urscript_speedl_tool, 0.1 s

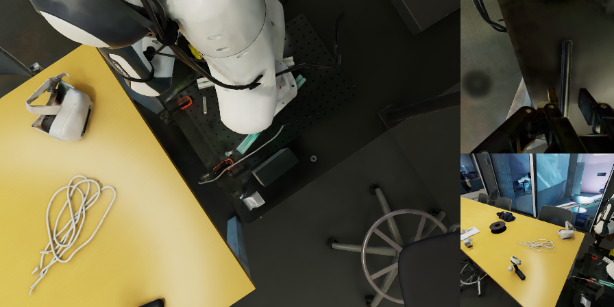R -215 981 296, 13 99 4, 29 0 -96, 29. Camera 997, 0 100 2, 100 0 0

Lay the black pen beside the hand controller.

speedl(in_tool([-0.004, 0.011, -0.001, 0.00, 0.00, 0.00]), a=5)
rq_move(178)
